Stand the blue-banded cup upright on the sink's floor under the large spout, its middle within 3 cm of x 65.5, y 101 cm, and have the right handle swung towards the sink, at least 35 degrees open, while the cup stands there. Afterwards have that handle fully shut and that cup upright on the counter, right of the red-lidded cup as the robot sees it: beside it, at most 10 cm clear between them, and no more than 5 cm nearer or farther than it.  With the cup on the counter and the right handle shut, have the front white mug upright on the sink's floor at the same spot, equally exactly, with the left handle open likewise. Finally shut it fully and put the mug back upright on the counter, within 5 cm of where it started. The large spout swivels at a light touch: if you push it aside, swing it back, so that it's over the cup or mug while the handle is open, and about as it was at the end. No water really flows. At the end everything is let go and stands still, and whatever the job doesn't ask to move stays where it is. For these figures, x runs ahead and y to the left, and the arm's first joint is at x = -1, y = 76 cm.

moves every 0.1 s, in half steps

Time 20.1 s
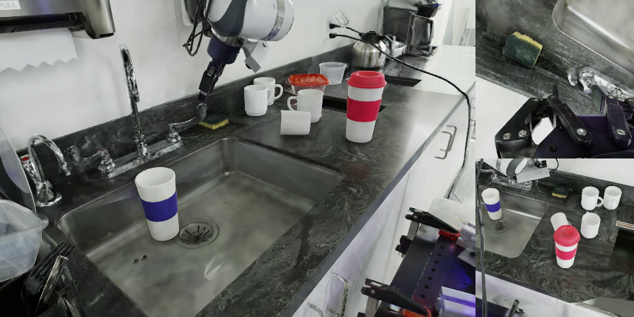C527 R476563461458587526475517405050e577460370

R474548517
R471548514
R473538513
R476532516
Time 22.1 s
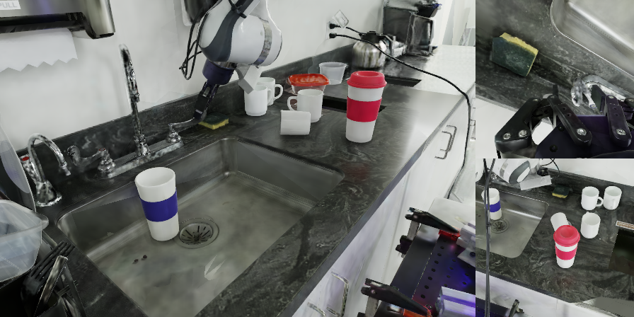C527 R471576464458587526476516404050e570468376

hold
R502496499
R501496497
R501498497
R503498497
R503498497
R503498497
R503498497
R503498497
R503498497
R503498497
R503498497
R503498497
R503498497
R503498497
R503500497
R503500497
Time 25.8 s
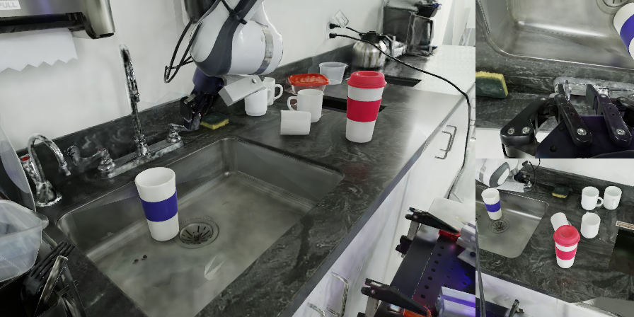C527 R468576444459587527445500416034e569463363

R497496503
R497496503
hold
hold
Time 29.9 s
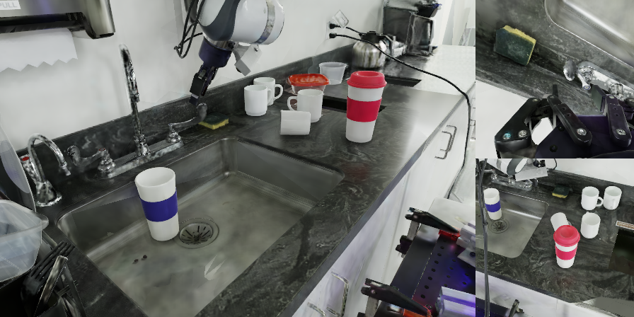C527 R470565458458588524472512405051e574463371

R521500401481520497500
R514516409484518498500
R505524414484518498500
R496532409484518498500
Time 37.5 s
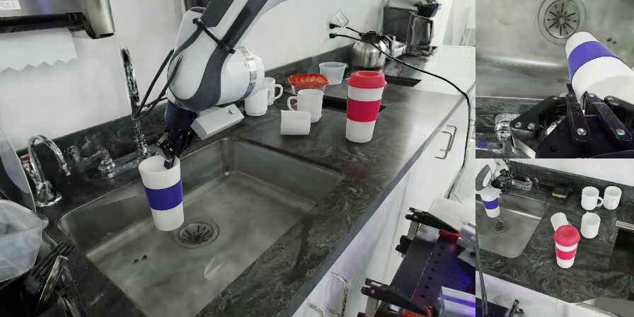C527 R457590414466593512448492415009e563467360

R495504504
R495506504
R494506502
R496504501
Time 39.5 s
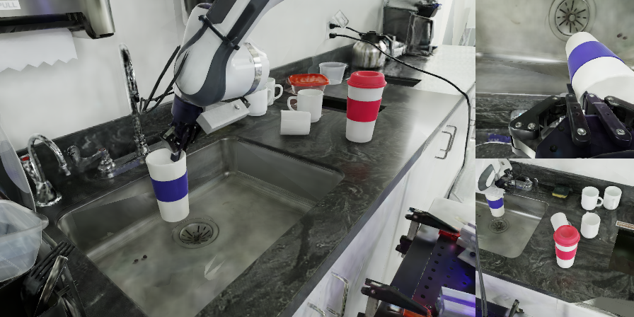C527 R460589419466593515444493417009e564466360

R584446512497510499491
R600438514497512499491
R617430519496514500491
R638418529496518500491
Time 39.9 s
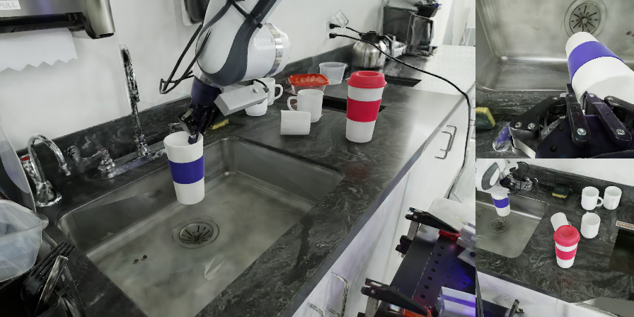C527 R473580427467593518438493422009e573459359

R652410533496520500491
R643414525496518500491
R627424512494516500491
R611434504494514500491
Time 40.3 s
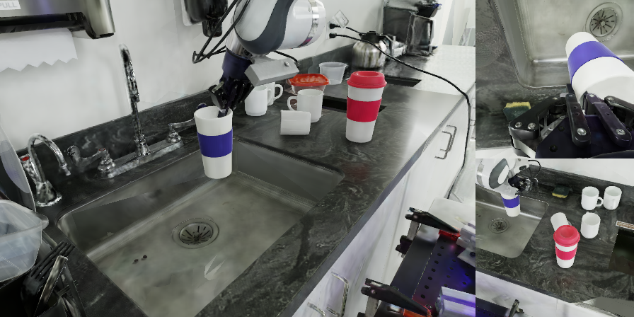C527 R490568436469593522430494429009e587452358

R583452493494510500491
R594446504494512500491
R612436516496514501491
R629422529496518501491
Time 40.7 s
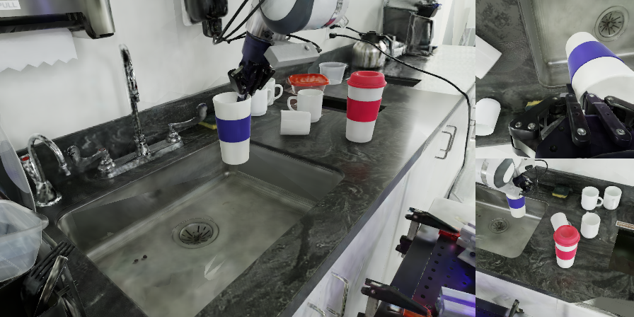C527 R503561441472593523425494434009e598448356

R642412534496520501491
R630416524496518501491
R613426514497514503491
R595438508497512503491
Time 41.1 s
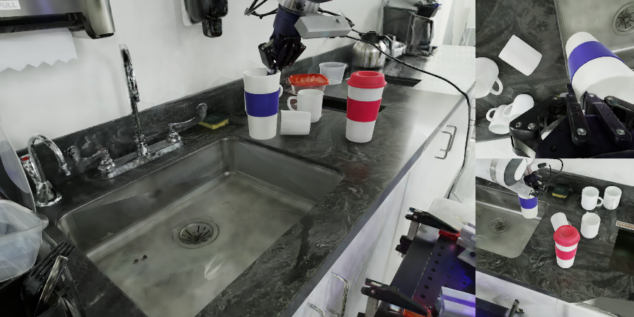C527 R521550449474593526419494442009e611446353

R570456498497508503491
R566462504496508501491
R567464512496508501491
R575460522496510501491
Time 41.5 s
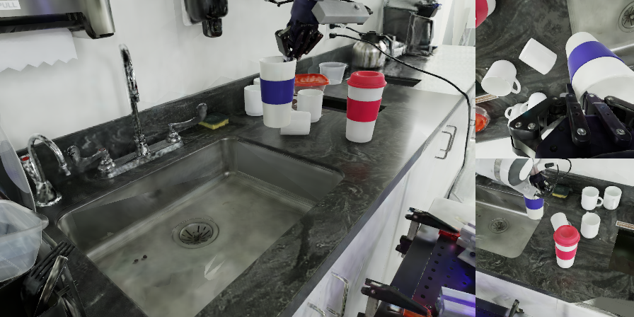C527 R531544453475593527416493447009e618445350

R563464518498508501491
R561462525498508501491
R562460532498508501491
R565458541498508501491
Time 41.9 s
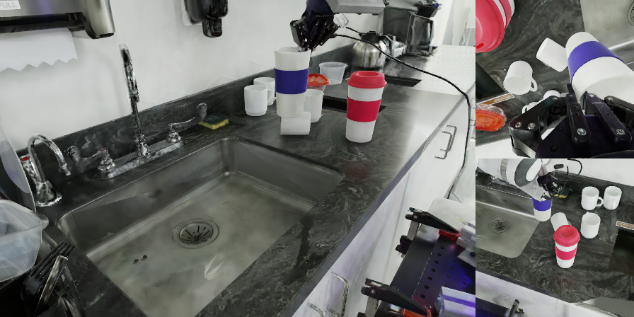C527 R539541458476593528413492452009e622445349

R554464535
R554466539500504500491
R556468545500504500491
R561468551500504500491
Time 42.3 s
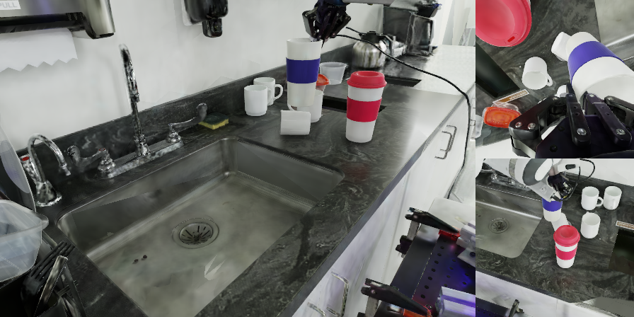C527 R548536465477593529410491458009e623445349

R550474545
R551478549499502498491
R551484553499502498491
R554486560497504499491
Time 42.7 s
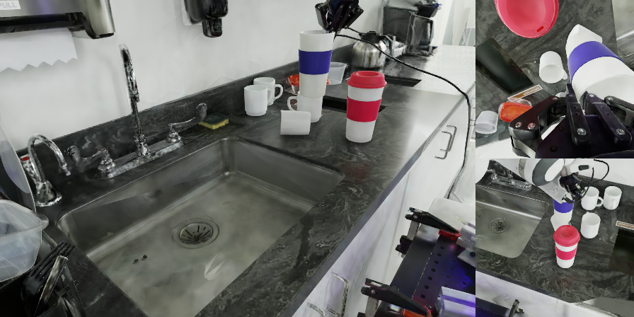C527 R559533474480593531407492463009e624445350

R544490552
R548494550497502499491
R552498550498502501491
R560502554498504501491
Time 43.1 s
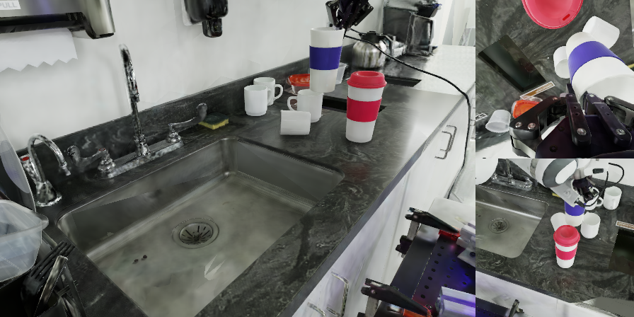C527 R567532481481593532406492467009e622446352

R550500545
R554506543498502501491
R557510542498502501491
R566514543498502501491
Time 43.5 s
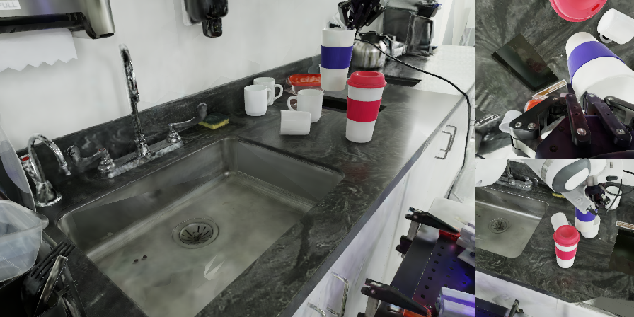C527 R578534488483593532404492473009e620446355

R555512536
R559516535500500500491
R561520534500502500491
R568524536501502502491
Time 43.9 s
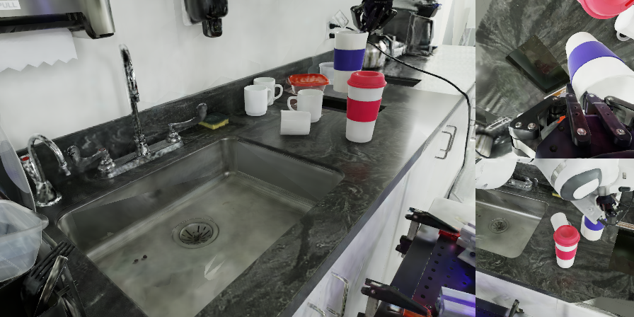C527 R587536492484593532403492476009e618446358

R556520532
R559524529503502501491
R562528527504504500491
R572534523504506500491
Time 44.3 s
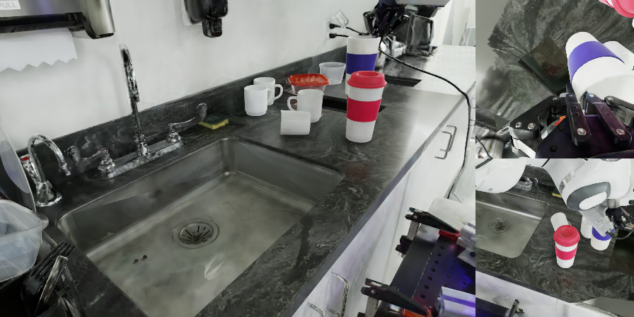C527 R599541495486594532402492481009e616447361

R557528520
R553536498504504500491
R550544478505506502491
R551552461503508503491
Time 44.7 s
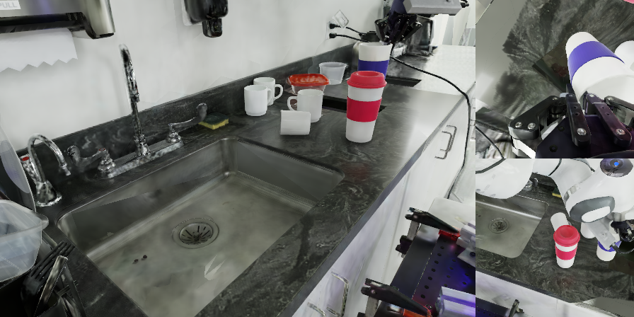C527 R608546496489594533401493485009e615447363

R537540462503506503491
R522536446504506505491
R507528437504506505491
R500526429505506507491
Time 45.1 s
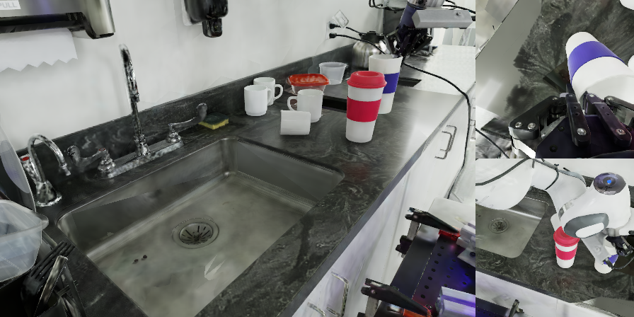C527 R615554490493594533400495491009e617447361

R494516436506506509491
R492516447506504509491
R488514459506502509491
R489516468507500506491
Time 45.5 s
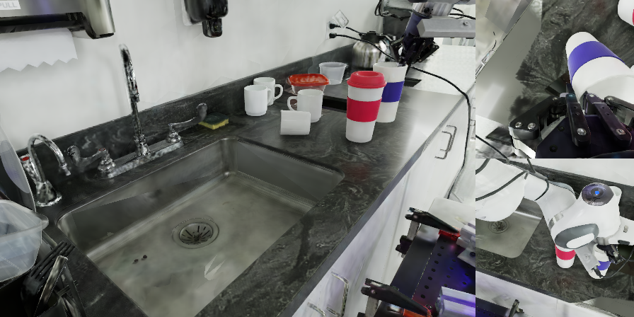C527 R616558484492594533400494494009e621446357

R489512477506500504491
R489512483506500504491
R489510487504500505491
R490510491504500505491
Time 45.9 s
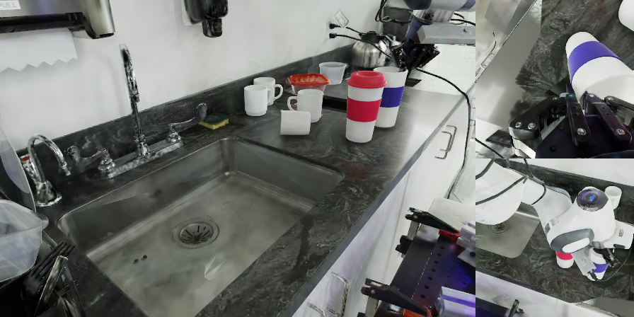C527 R616561481492594534400494495009e622446357

R491512493504500505491
R491516495504498505491
R491514495504498505491
R492510497505496502491
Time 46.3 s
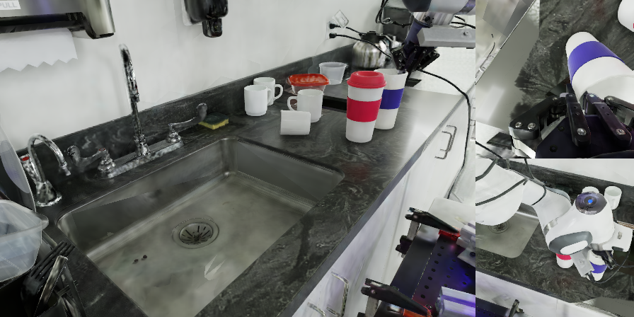C527 R616563481492594534400492496009e621446357

R492508497503496501491
R492508497503494501491
R492508497
R492508497
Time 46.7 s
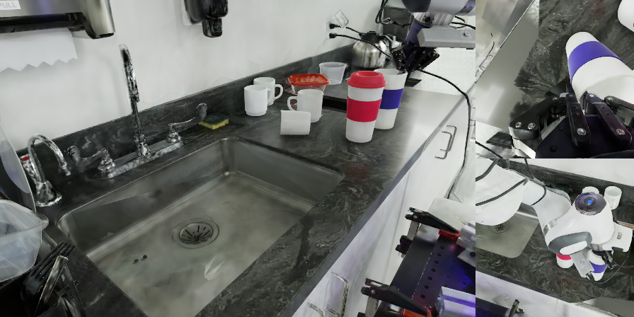C527 R616563481491593535400492496009e621446357

R492508497
R496508495
R498508494
R498508494
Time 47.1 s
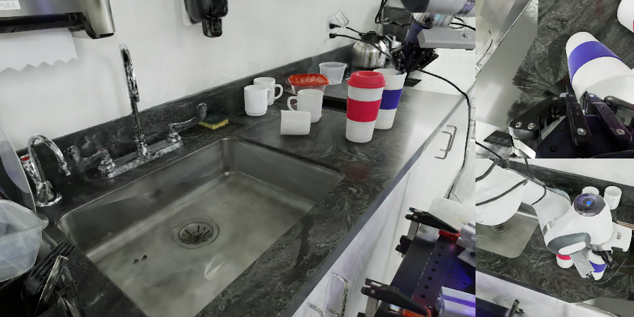C527 R615563481490593536401492494009e621446357

R498508494
R500508494500500500517
R500508494500500500517
R500508494500500500517
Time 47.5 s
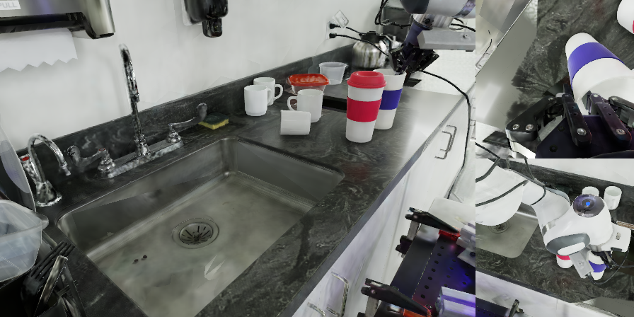C527 R615564481490593535401492494022e621446357

R501502497500500500508
hold
R503496503
R503496503
R501496502
R501496502
R499496503
R499496503
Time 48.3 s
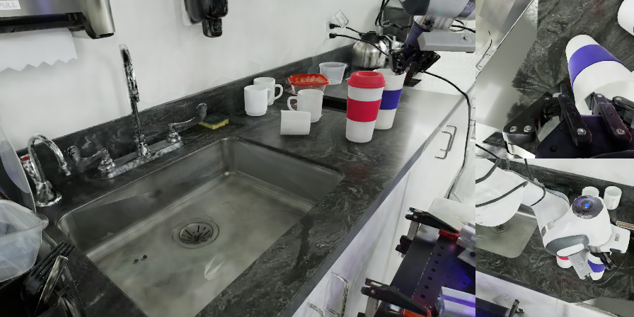C527 R615564480490593536401492494026e621446357

R500468500500500500524
R502440495500500500524
R488408492498508501521
R474384484496516501512
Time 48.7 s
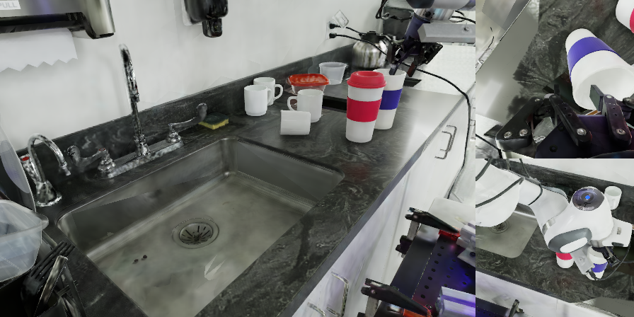C527 R615559482491593537400493493046e623446355

R448408488496528501500
R429444494496536500500
R426484497495538498500
R422508503494538496500
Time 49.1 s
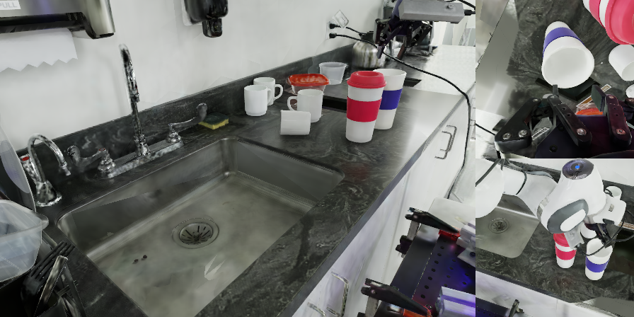C527 R602546481494592538401491507050e625446349

R423516507493538494500
R425518510493538492500
R449514512494530491500
R449514512494530491500
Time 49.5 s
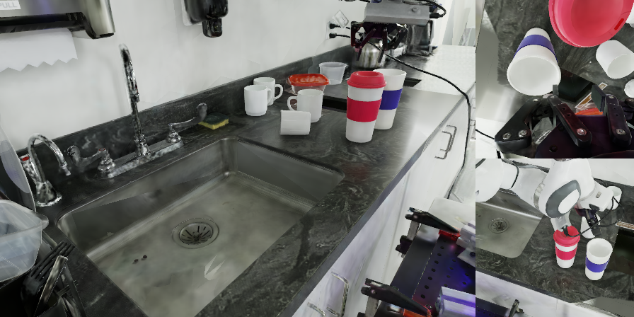C527 R590548482499593537402491519050e620445352

R444514511494530491500
R432512512495532493500
R446510510497526493500
R441520514497530493500
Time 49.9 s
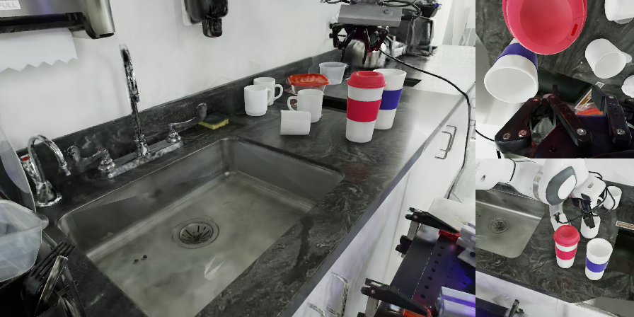C527 R578548483504593536405492531050e614446356

R440530517496536491500
R433538520494540491500
R438554529496542491500
R454562535496540491500
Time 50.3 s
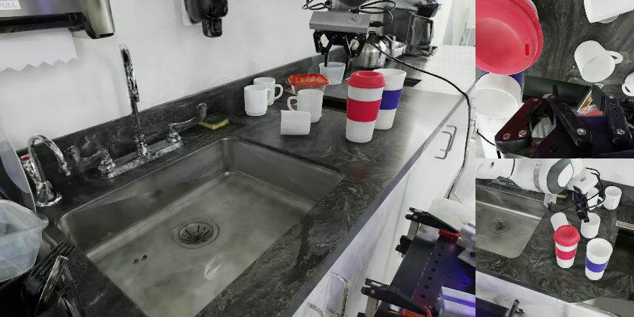C527 R569552484509594534410493543050e608447361

R472564537498538490500
R485556532498534490500
R496546527498528490500
R502538521498524490500
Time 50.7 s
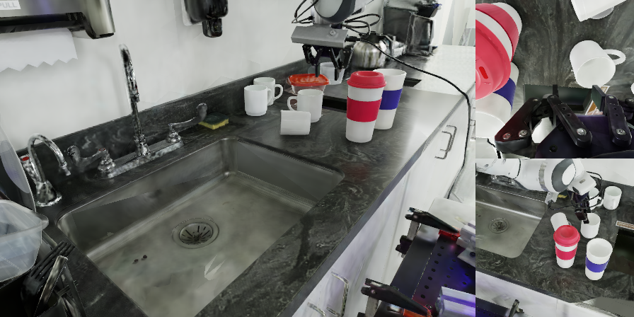C527 R564561489515594531417495556050e599451369

R505532517497522493500
R508528514497520493500
R506526510498518494500
R506524509498516494500
